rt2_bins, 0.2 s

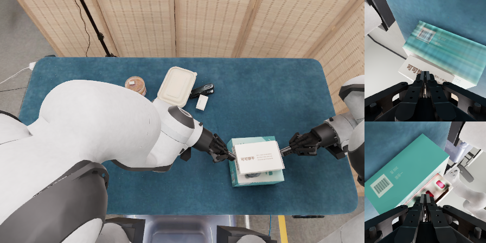R 356 -351 115, -39 83 -40, -72 -1 69, 1. L 321 -150 122, -27 -84 -47, 85 1 -52, 1. Camera 148 10 847, 37 2 -93, 8 -100 1

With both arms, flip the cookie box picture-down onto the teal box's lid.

0 127 128 123 128 128 128 255 127 128 123 128 128 128 255
